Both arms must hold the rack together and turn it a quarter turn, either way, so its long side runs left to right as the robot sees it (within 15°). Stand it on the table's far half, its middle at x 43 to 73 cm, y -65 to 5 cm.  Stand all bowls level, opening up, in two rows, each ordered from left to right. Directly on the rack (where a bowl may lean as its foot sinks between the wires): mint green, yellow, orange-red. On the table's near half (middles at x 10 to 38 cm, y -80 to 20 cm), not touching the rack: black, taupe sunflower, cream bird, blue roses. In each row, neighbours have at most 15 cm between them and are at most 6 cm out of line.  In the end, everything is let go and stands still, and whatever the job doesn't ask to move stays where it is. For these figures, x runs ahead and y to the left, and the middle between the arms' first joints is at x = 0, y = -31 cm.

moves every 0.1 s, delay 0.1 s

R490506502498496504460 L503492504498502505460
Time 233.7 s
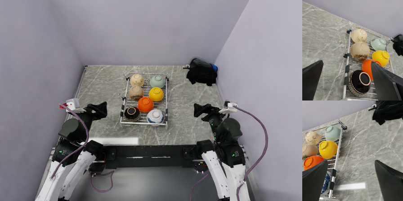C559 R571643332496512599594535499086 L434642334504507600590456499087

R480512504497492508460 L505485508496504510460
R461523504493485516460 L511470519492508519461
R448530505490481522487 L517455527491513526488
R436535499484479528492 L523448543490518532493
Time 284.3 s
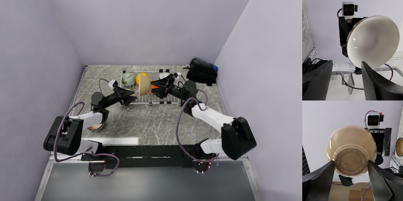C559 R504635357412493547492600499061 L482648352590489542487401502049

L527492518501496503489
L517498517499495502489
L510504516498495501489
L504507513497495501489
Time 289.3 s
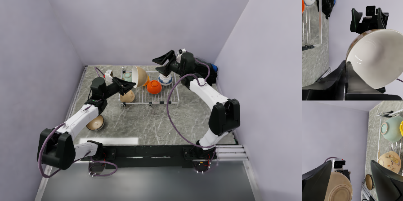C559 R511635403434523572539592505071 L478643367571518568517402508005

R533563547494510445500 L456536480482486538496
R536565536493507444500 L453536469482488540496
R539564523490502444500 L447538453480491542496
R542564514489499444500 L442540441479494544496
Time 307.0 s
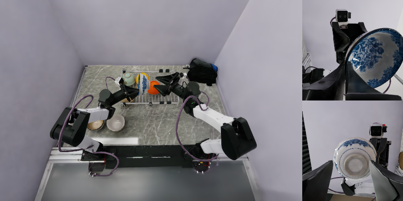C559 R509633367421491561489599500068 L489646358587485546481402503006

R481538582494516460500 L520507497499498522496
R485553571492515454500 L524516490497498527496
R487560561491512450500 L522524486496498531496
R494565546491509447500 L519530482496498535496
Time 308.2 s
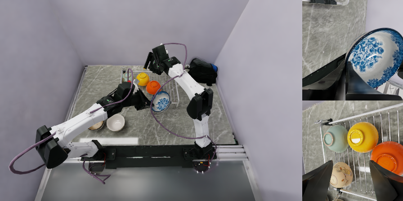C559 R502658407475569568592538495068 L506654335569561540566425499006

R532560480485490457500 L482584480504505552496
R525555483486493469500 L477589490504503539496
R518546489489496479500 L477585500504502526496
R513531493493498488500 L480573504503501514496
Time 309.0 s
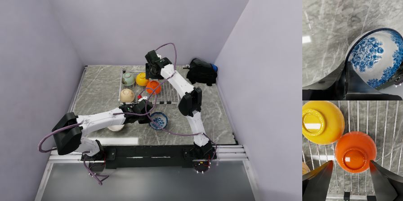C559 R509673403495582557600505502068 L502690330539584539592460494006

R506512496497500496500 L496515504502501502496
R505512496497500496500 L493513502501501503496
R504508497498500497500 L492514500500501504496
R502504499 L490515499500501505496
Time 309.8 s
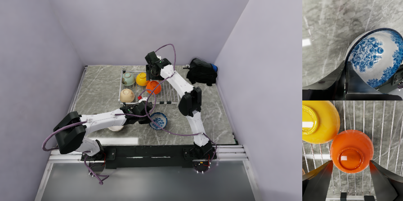C559 R510676402498584555600501502068 L501694331538583540592461493006

hold
hold
hold
hold
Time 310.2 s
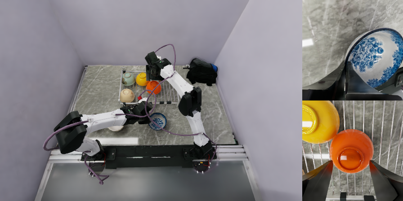C559 R510676402498584555600501502068 L501695331538584540592462492006

hold
R499504499 L499501500499499500496
R498506498 L498503500499499501496
R498508497 L497505500499498502496
R496503499 L497507499499498503496
R494498501504501503500 L496508499499498504496
R493490503505501504500 L496511499498498504496
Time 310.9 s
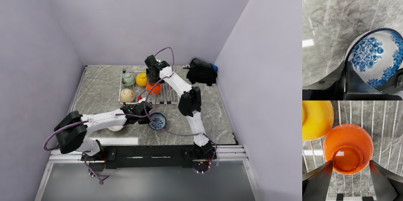C559 R511683400501586551600498503068 L501695331536584541593464492006

R496488503505501504500 L497512498498498503496
R496483505506501504500 L498513498
R496483505505502504500 L498513498
R500500500500500500500 L500500500500500500496
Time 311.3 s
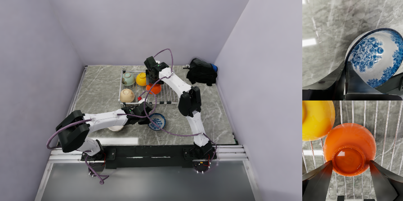C559 R511684399501586550600497503068 L500698331534585540594466493006

L500500500
L501498500
L501498500
L501498500
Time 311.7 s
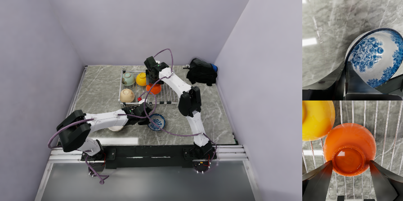C559 R511684399501586550600497503068 L500699331534585540594466493006

L501501500
L501503500499499500496
L501506500
L501509499
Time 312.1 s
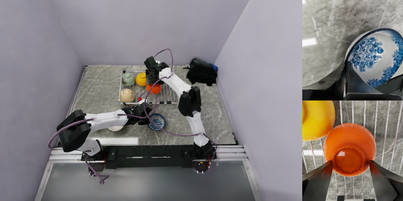C559 R511684399501586550600497503068 L500699331534585540594466493006

L501512499
L500513499
L500510499
L498510498
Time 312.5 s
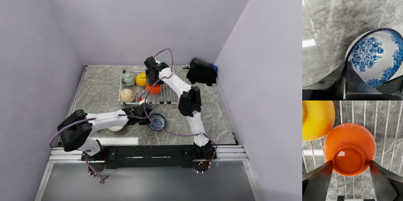C559 R511684399501586550600497503068 L501700332535584541593465493006

L496510497498499502496
L496510496498499502496
L500500500500500500496
L500500500
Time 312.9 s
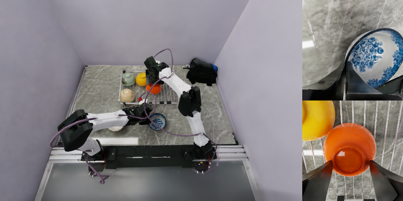C559 R511684399501586550600497503068 L501700332536583542593463493006

hold
hold
R499502502502500501500 L500500500500500500520
R498504503503501502500 L499500500500500500520
R497507505505501504500 L499500500500500500518
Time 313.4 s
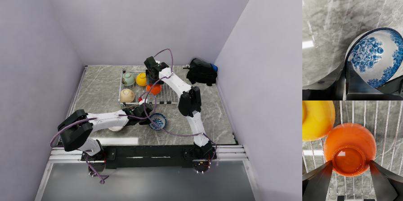C559 R510684399500586551600498503068 L502700333537583542592462493023

R500500500500500500500 L500500500
R500500500500500500500 L500500500500500500500
hold
hold
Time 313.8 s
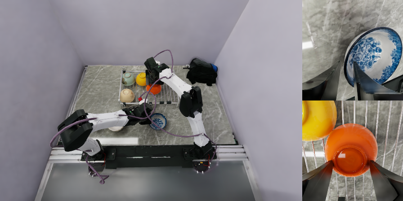C559 R510684399499585552600499503068 L502699333537583543592462492025

hold
R500501501500500500471 L498490499500500500530
R500501501500500500471 L496479498500500500530
R500501501500500500478 L494458498500500500522
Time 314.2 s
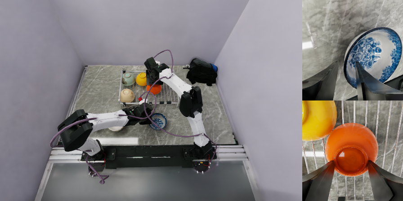C559 R510684399500585553600498503055 L501699332537583542593463493053

R499500500499500500485 L495438499
R500491500499500500485 L500429508499495490500
R500483500499500500485 L500436514496491483500
R502465499501500501490 L496457521492487475500
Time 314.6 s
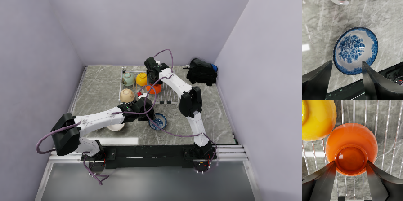C559 R510683399500585552600498503055 L503682335542579546590457492054

R503448498503500502490 L498469526490485468500
R499434493504501514490 L501469529492486461500
R494429489505502526490 L502467530494487456500
R490438477502502537490 L497461529497490452500
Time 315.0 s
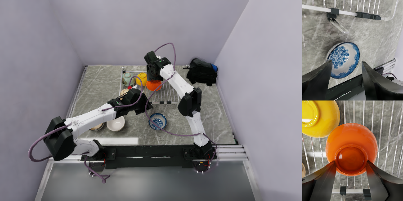C559 R509672398496585553600503503055 L499674346554568550572432514054

R489433473501503546490 L494454529501492449500
R484429476505504554490 L486450522505495449500
R476427481508505559490 L481446515508498450500
R470434482510504560490 L475443503512502453500
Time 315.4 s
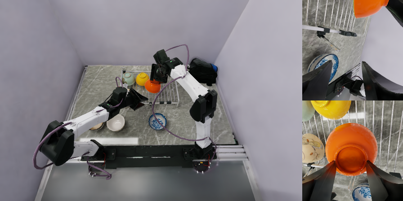C559 R511662386470582549593536495055 L492669356569543559536410524054

R466437482510503561490 L471442494515505456500
R467437483511501560490 L469444481517508461500
R470433482512501560490 L468446471519510465500
R475428480513500558490 L476451465520512472500
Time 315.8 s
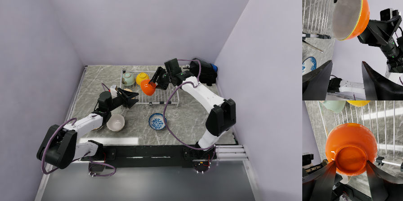C559 R506659377443563553568572487055 L480661356576511564500401517054

R480423477514499557490 L483455463520513478500
R486421471514496556490 L500462473517512485500
R491421465514494555490 L512472485512510491500
R497424461513492550490 L514483493507507495500
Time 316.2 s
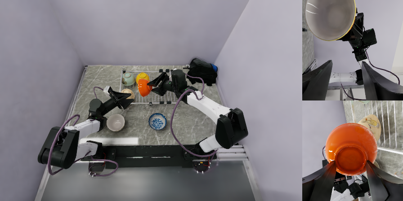C559 R503654369426535557533593485055 L476651351579488560483401503054

R501425459513491546490 L511490496503505497500
R503429461514491538490 L506488497504503498500
R505434464514491533490 L503488499504502498500
R503443472514492524490 L503489499503502499500
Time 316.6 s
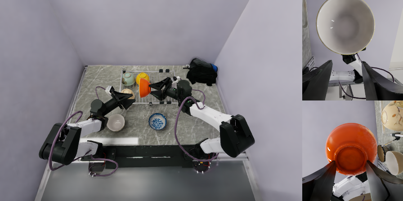C559 R503648362419513557506599486054 L478652350581487557482402503054

R503451479513493518490 L503490499503502499500
R502459484512494513490 L503491499503502499500
R502465485511495510490 L502495498
R502469485511496509490 L501497498
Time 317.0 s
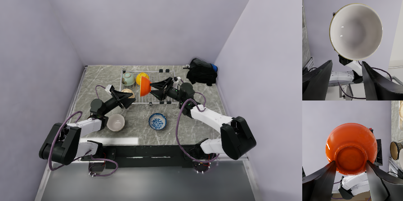C559 R503642360417502555495599488054 L478649350581485556481402501054

R502471486511496508490
R502472488510496507490
R501476491509497506490
R500483495507498504490
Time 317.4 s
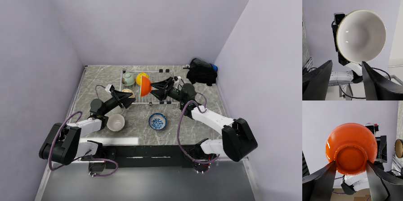C559 R504637356415495552490599494054 L478649350582484556481402500054

R500490499504500502490
R500496501
R500500502
R500500502
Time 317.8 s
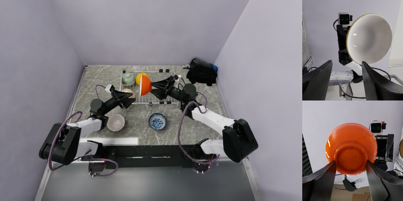C559 R504634356414491551488599497054 L478649350582484555481402500054

R500500502
R500500502
R500500502
R500500502
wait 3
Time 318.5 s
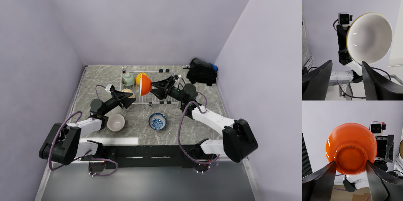C559 R504634356415491551488599497054 L478649350582484555481402500054

hold
hold
L513498510499500500494
L526495521499500500494
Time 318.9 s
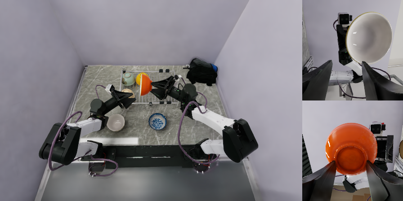C559 R504635356415492552488599497054 L479649350582484555481402500054

L535494526499500501489
L534497529498497501489
L522501523498495501489
L513504518498494502489
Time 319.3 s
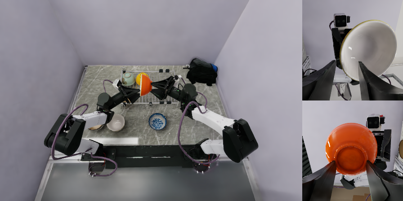C559 R504635356415492552489599496054 L490645356584483551480402501038

L504506511499495502489
L500506506499496502489
L499505504500497502489
L499506503500497502489
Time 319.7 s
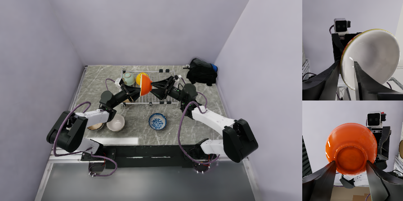C559 R504635356415492552489599496054 L491645358583484553480402502024

L499506503500497502489
L499505503500497502490
L499505503500497502492
R500502500 L499505503500497502494
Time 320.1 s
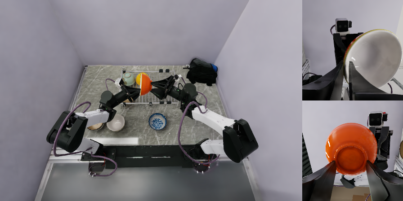C559 R504634356415491552488599497054 L491646358583485553480402502007

R500503500 L499504503500497501495
R500503500 L499503502500497501495
R501502500 L499502502500497501495
R501502500 L499502502500498501504
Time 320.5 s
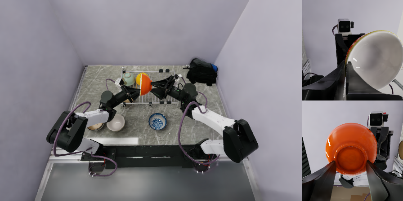C559 R504634356415491552489599499054 L491646358583485554481402502006

R501502500 L498502502
R500502500 L498502501
R500502500 L499502501
R500502499 L499502501
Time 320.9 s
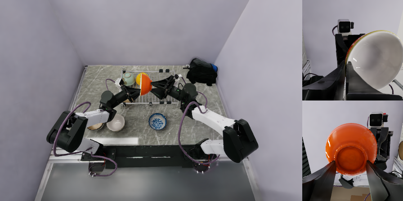C559 R504634356415491552489599499054 L491646358583485554481402502006

R500502499 L498502501
R500502499 L499502501
R500502499 L499502501
R500502499 L499502501
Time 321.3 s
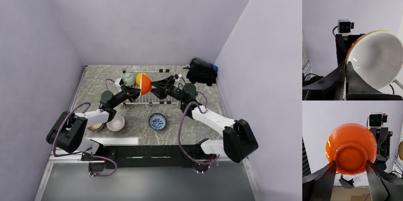C559 R504634356415492552489599498054 L491646358583486554482402502006

R500502499 L499502501
R500502499 L499502501
R500502500 L499502501
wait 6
R499500499500499501514 L500500500501500500490
R499500499500499501511
R511500500501500500509
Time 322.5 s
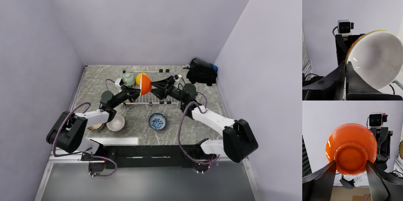C559 R504633356415491551486599495065 L491647359581486556483402501006

R523504503504502496500 L502497497
R537514512505503489500 L498496501499503500495
R548524521505504481500 L494493506499503500495
R549539525503502472500 L502490524499500505495
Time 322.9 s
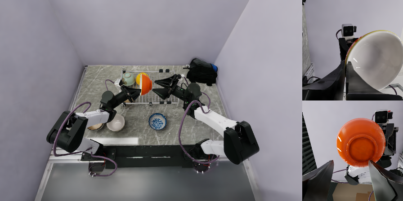C559 R513632358415490552487599497065 L490650360580490559485401504006

R546552526500500465500 L513486541500499510495
R545549517499495464500 L530484555501498516495
R545548509498492465500 L538486561500497521495
R547546498496489470500 L543496556498497525495
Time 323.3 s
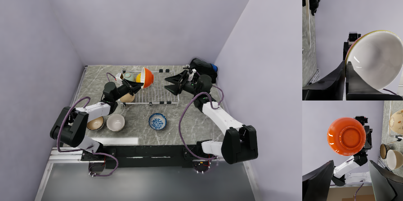C559 R526638365416508554508600498065 L493648374578499562495400505006

R547542488494487474500 L545503548497498529495
R546532478494486480500 L542509538497499532495
R544521471495485485500 L539510531497500534495
R537511466497486491500 L535511519498502536495
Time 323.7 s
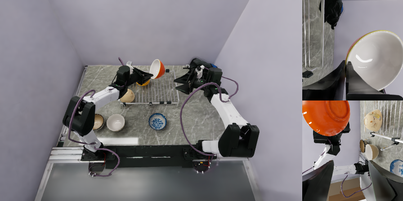C559 R541643367417526549528596497065 L506651390572523565523403508006

R530505465497487496500 L533511510498505537495
R519503467498489499500 L527513498498508540495
R512502472498490500500 L522514490498510541495
R505503478499492500500 L513517479498512542495
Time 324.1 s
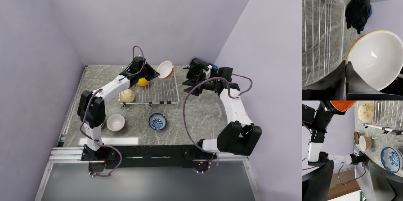C559 R551642360415530543533595498065 L518657396558553562563422508006

R502504484499494500500 L507518472498514543495
R501505488499495500500 L499521467498516542495
R501504490499496500500 L494522466498517540495
R502504491499496499500 L492531472499513528495
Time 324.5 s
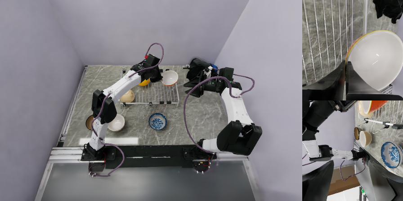C559 R551642358414530540532595498065 L520665389539575554590456497006

R502504493500497499500 L493539481499508516495
R502504494 L496538490500504505495
R501504493 L500529497502502498495
R500503494 L509503504506501492495
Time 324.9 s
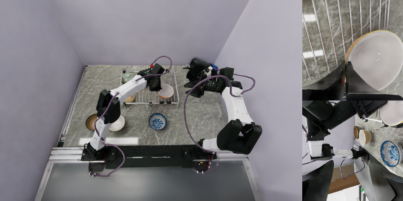C559 R552642358413530539533595499065 L514687381523586545597478493007

R499502496 L515486510509501488495
R499501498 L512485506506501491495
L510484503504501492495
L510484502503500493495
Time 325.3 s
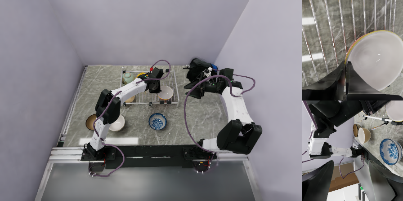C559 R551643356413531538533594499065 L516688383527583549596474491006

L509484502503500493495
L509484501503500493495
L509484502503500493495
L509484501503500493495
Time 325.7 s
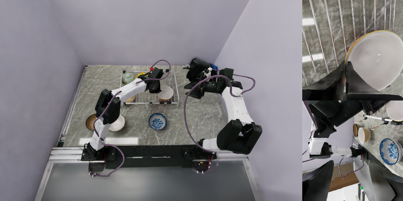C559 R551643356413531538533594499065 L516688383527583550596474491006

L509484501502500493495
L509484501502500494495
L508485501502500494495
L505487500501500496495
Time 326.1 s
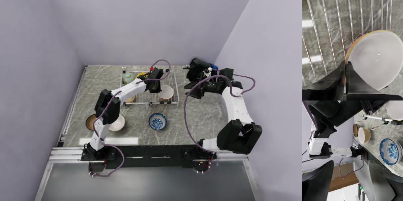C559 R551643356413531538533594499065 L517687384529581551595471491006

L503489498
L501493498
L500498498
L500501499
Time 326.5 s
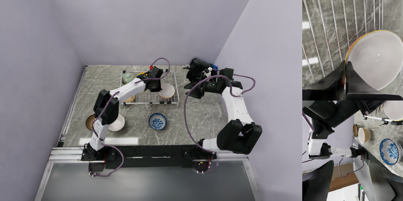C559 R551643356413531538533594499065 L518683384532579552594468491006

L499502499
L499502499
L499502499
L499502499
L500502499
hold
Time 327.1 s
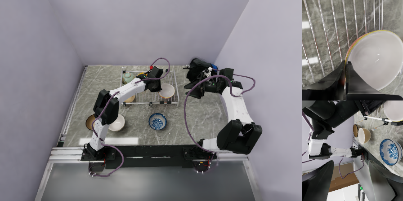C559 R551643357413531538533594499065 L518684384532580552594468491006

hold
hold
hold
hold
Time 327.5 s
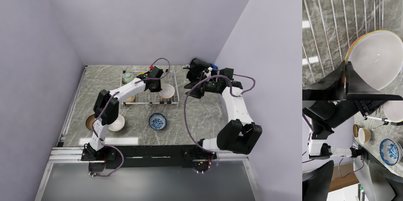C559 R551643357413531538533594499065 L518683384532580552594469491006

L500502501
L499503501
L499503501
L498506500
L497508499498499502495
L496511498498499502495
L495513497497499503495
L496515497497499502495
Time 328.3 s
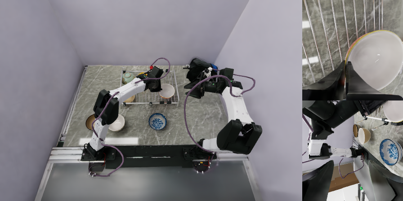C559 R551643357413531538533594499065 L518683384532580552594469491006

L496518497497499502495
L496521497497499502495
L496524497497499502495
L496527497497499502495
L497529497497499502495
L498528498
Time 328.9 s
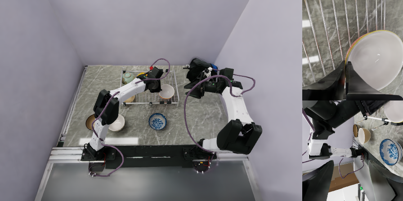C559 R551643357413531538533594499065 L517685383531580551595469491006

L498526499
L498524499
L498523499
L498522498
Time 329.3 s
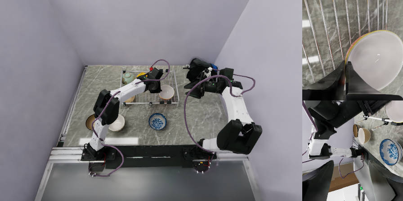C559 R551643357413531538533594499065 L517686383531580551595469491006

L498522498
L497521498
L498515499
L500500500500500500495
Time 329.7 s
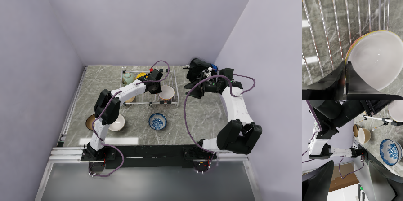C559 R551643357413531538533594499065 L518688384532580552594468492006

L500500500
hold
hold
R500500500500500500521 L499500500500500500517
